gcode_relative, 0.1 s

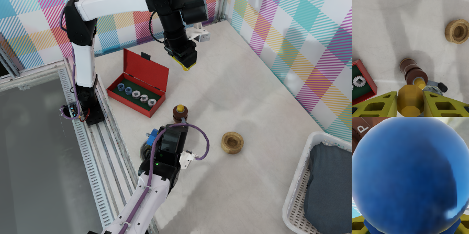R 168 -28 131, 16 76 -64, -66 -40 -63, 50. L 327 121 259, 22 -20 -96, 19 -95 24, 22. Camera 46 -413 865, 23 50 -83, 91 -42 0

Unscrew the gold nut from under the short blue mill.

T1 G91 G1 X1.9 Y-1.3 Z-5.8 A-0.2 B-1.5 C-0.5 S38.4
T2 G91 G1 X3.8 Y2.6 Z-12.0 A0.9 B0.6 C-1.8 S15.9
